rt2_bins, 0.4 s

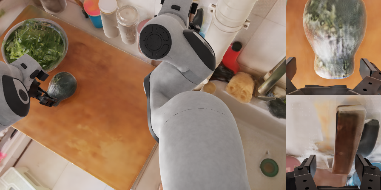R 723 -98 268, 68 -19 -70, -24 -97 3, 52. L 493 330 97, 21 -14 -97, -56 -83 -1, 82. Camera 223 -50 940, 34 5 -94, 14 -99 0

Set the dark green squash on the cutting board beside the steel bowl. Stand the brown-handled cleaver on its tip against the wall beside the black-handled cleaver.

0 98 145 163 128 128 127 1 116 141 184 128 128 128 7
